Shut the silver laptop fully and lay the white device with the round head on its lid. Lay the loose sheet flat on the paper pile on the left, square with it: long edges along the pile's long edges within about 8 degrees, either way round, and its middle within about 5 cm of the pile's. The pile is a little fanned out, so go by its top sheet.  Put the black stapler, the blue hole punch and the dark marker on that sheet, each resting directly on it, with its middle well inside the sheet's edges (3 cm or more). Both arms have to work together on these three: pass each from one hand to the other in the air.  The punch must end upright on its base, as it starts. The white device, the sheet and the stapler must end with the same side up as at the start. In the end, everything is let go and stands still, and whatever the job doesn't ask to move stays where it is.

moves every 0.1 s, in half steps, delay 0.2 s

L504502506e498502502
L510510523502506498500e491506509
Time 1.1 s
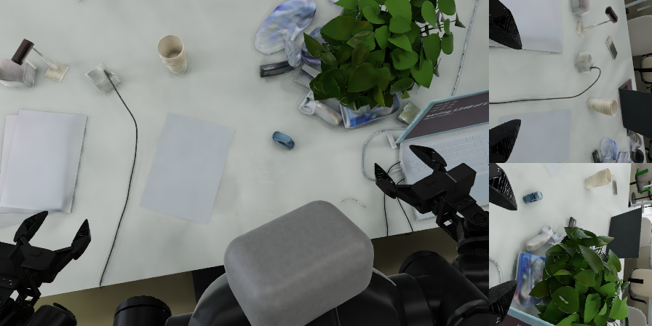C580 R590724298463557573589501545093e609683167 L401727263516560579598500480093e454707162

L525520548502512496500e482510521
L539530571502516494500e474516532
L556538590504522494500e469518540
L573546601504526494500e465518548
L589554606500530494500e460518555
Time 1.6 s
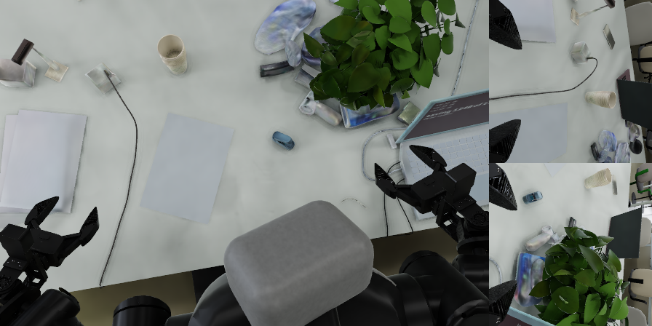C580 R590724298463557573589501545093e609683167 L406731273524558578596498472093e450708166

L603558607498534496500e456516561
L611562602498536500500e453512563
L618570587496538504500e456508561
L619576571492538505500e458504561
L615580552489536509500e460500561
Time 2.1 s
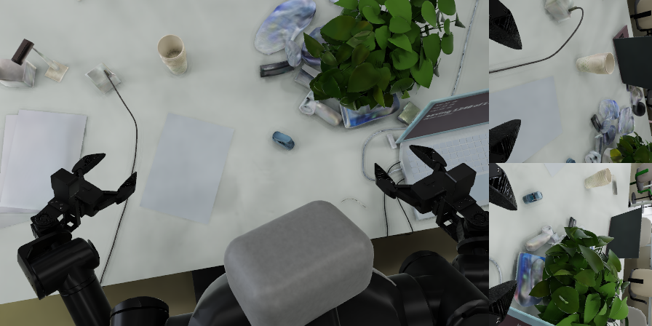C580 R590724298463557573589501545093e609683167 L432747300546558567583497445093e439712180

L604580535491534513500e462496555
L591582518491532513500e464494550
L572580503489530513500e469492544
L553574494489526515500e473492538
L537562491491520513500e478492531
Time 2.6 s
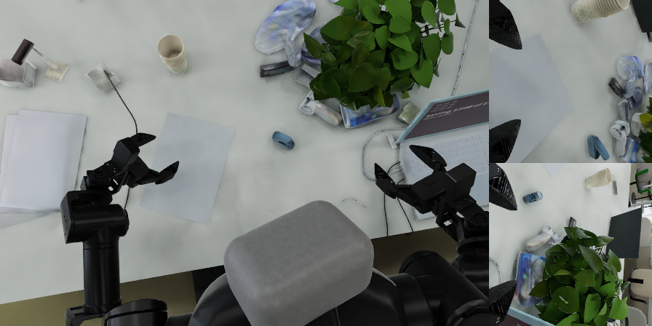C580 R590724298463557573589501545093e609683167 L454765308556567549567499426093e431712192

L525546490493514510500e482492521
L513528491495510508500e489494511
L504512496500504504500e496498506
hold
hold
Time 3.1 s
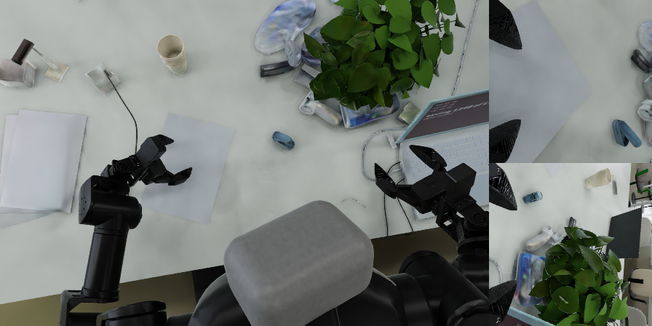C580 R590724298463557573589501545093e609683167 L461776307555574538556500417093e427710198

hold
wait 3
L500506500500500500492
L500510500500500500492
L502510500498500500493
L502508500500500500481
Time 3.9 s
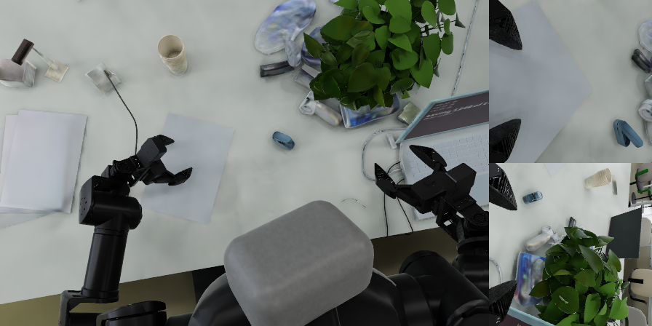C580 R590724298463557573589501545093e609683167 L461777306555574538556500417088e427710198

L502508502500500500484
L502510500500500500487
L504508500500500500495
L502506502
L502504502
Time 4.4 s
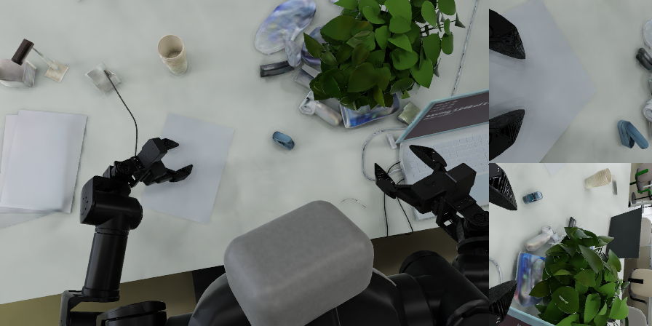C580 R590724298463557573589501545093e609683167 L461779306555575538556500417069e427710198

L502504502500500500491
L504506502500500500491
L504508502500500498493
L504508502
L502506502
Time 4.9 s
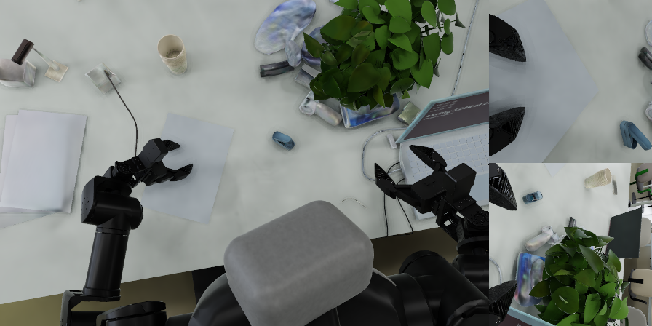C580 R590724298463557573589501545093e609683167 L461781306555574537556500417061e427710199

L502506502
L502508500
L502510500
L502508498
L500508498
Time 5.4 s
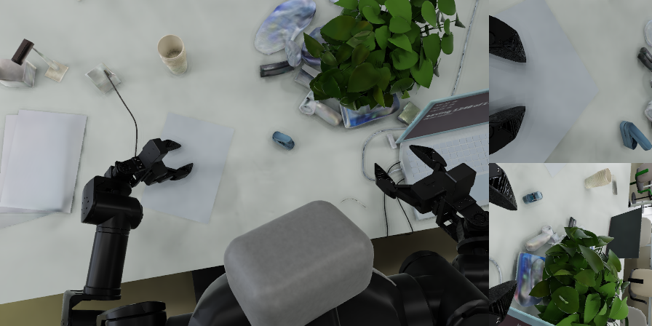C580 R590724298463557573589501545093e609683167 L461782307556574538556500417061e428711199

L500508496
L500508496
L500508496
L500508496
L500508496
L500508496
L500508496
L500508496
L500508496
L500508496
L500508496
L500508494
L501506492
L501506488
L501504484
L501504482
L501504482
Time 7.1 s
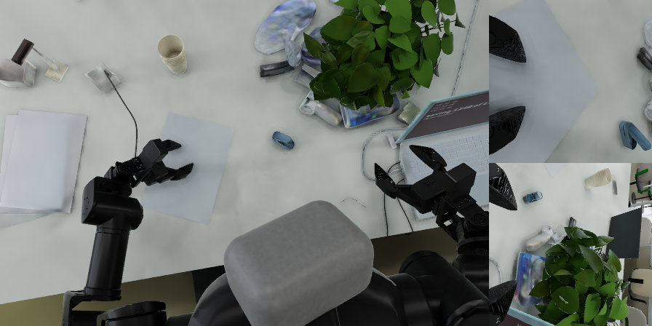C580 R590724298463557573589501545093e609683167 L461782306556574538556500417061e428711198

L501504480498498502500
L500504478498496502500
L500504478
L500504478500496500500
L500504478
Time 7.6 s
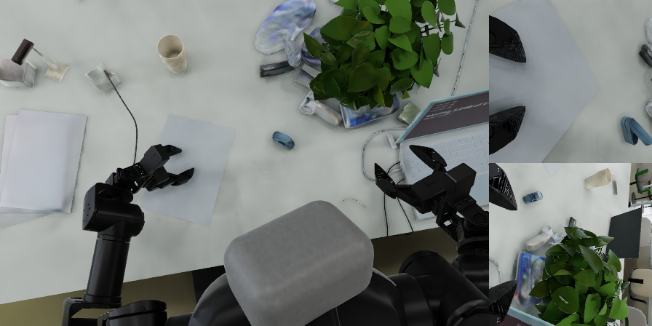C580 R590724298463557573589501545093e609683167 L462782302555574539557500418061e428710195

L502504476498496500500
L502504478
L502504478
L502504478498496500500
L502504478
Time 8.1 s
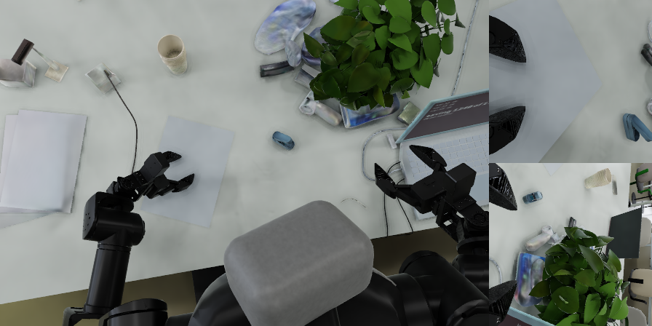C580 R590724298463557573589501545093e609683167 L462782298554574540559500420061e428709189

L502504478
L502504478500498500500
L502504478
L504506476498496500500
L504506476
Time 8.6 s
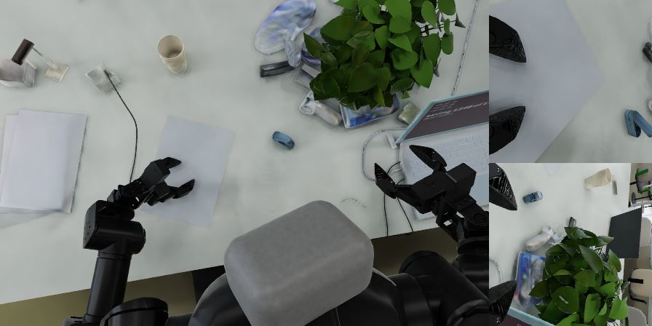C580 R590724298463557573589501545093e609683167 L462782294553574541561501421061e429708185

L504504476
L502504476498496500500
L500504478
L502504478
L502504478
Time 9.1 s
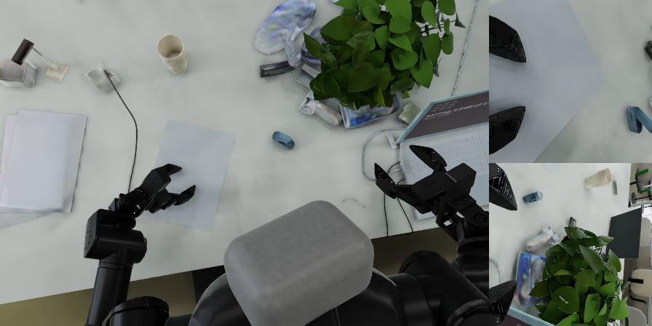C580 R590724298463557573589501545093e609683167 L462782289552574543563501422061e430707179

L502504478498496500500
L502504478
L502504478
L502504478498496500500
L502504478
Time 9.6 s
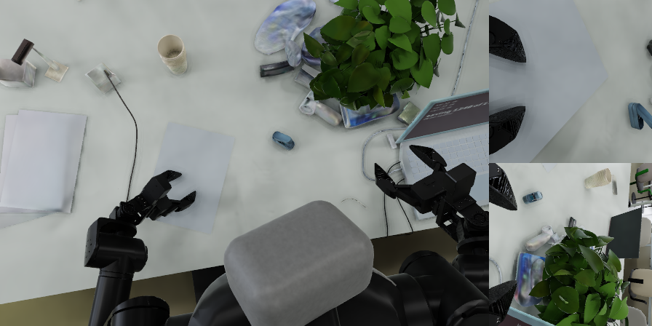C580 R590724298463557573589501545093e609683167 L463782284551574543564500423061e431706175

L502504476
L502506478500498500500
L502506478
L502504476498496500500
L502506476
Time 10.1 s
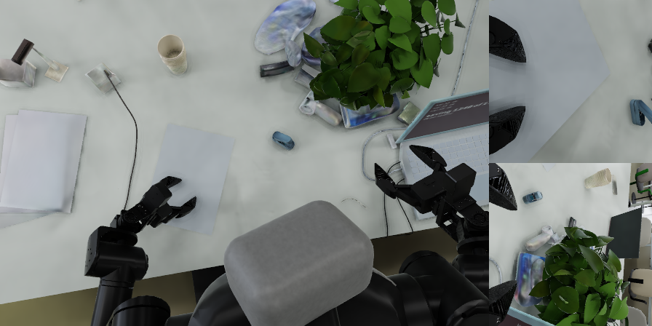C580 R590724298463557573589501545093e609683167 L463781280551574545566501425061e432704170

L502506476
L502504476498496500500
L502504476
L502506476
L500506478498496500500
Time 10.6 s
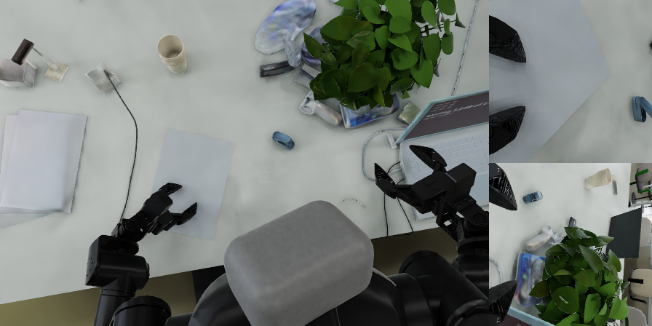C580 R590724298463557573589501545093e609683167 L463781276550574546567500426061e434702166

L500506478
L502504476
L500504476498496500500
L500506476
L502506476
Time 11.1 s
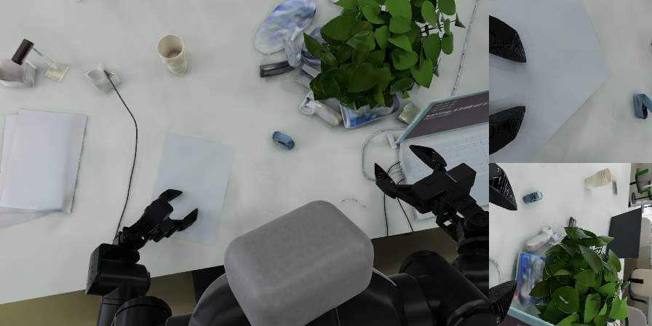C580 R590724298463557573589501545093e609683167 L464781271549574547569500428061e435700162

L502506476498496500500
L500506476
L500506476
L500506476498496502500
L500506476
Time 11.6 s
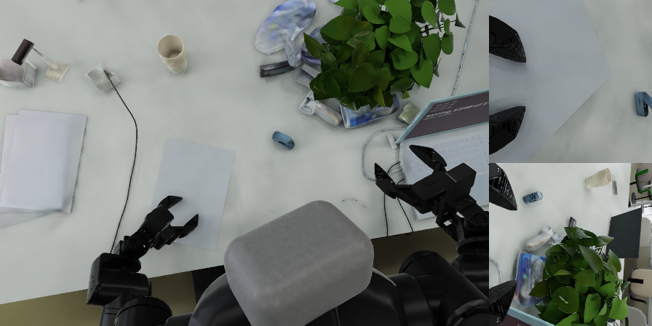C580 R590724298463557573589501545093e609683167 L464781267548573548570500429061e437697158

L502506474
L500506476498498500500
L500506476
L500506476496496500500
L500506476
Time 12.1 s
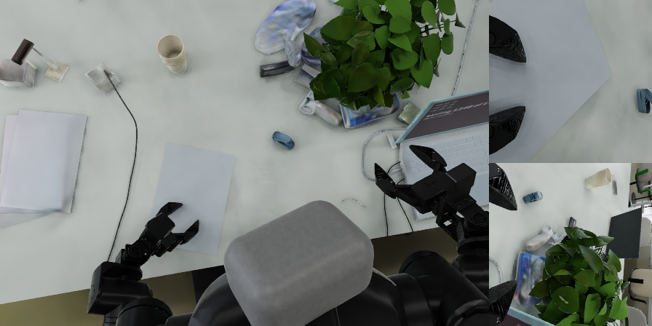C580 R590724298463557573589501545093e609683167 L464781263547573549572501430061e439694154

L500506476498496500500
L500506476
L499506482
L499506484498496502500
L499506484
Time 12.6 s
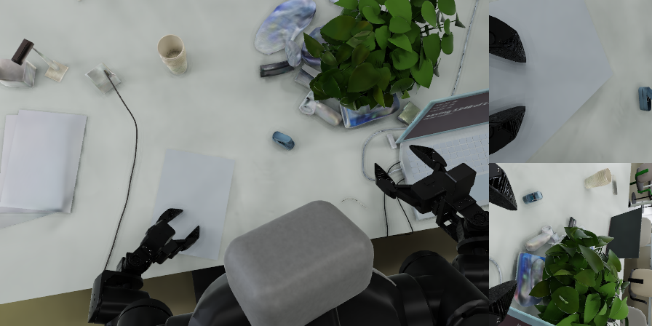C580 R590724298463557573589501545093e609683167 L465781259546573550573500432061e440692151

L499506480
L499506486
L497506486
L497506486
L499506486
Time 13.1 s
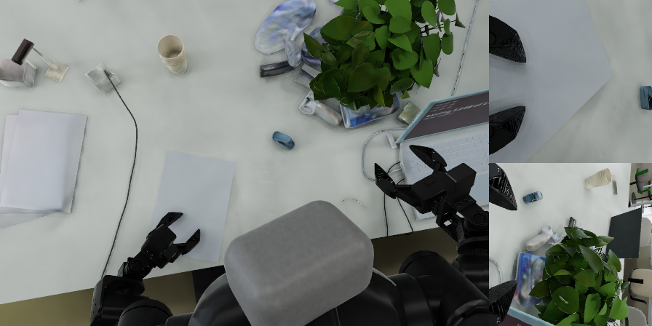C580 R590724298463557573589501545093e609683167 L465781257545574550574501432061e441690149

L499506486498496500500
L499506488
L499506488
L499506486
L499506486
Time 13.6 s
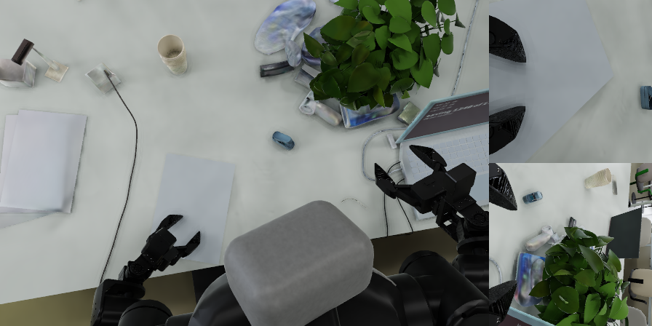C580 R590724298463557573589501545093e609683167 L465781255545573551575501433061e442689148

L497506486
L497506488
L497506488
L499506486498496500500
L499506486
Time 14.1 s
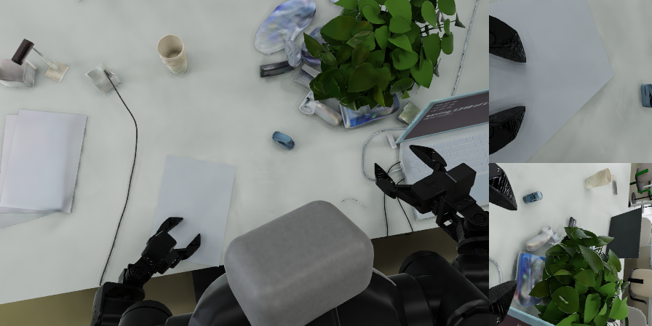C580 R590724298463557573589501545093e609683167 L465781253545573551575501433061e443688147

L499506490
L497506492
L496506494
L498506494
L498506494
L498506494
L498504494
L498504494
L498504494
L498504496
L498504496
L498504496
L498504496
L498504496
L498504494
L499504492
L499504488
L499504486
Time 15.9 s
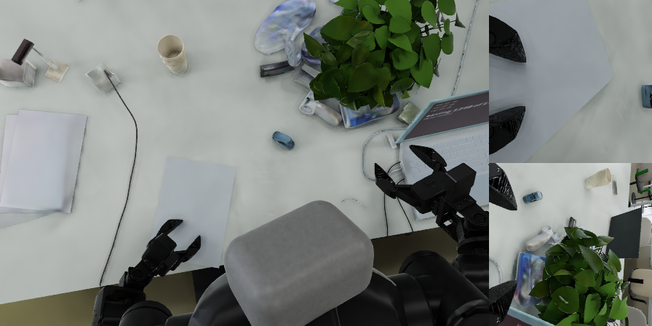C580 R590724298463557573589501545093e609683167 L465781252544573552576500435061e443687146

L501504484
L501506484498498502500
L501506484
L501504482498498500500
L501506480
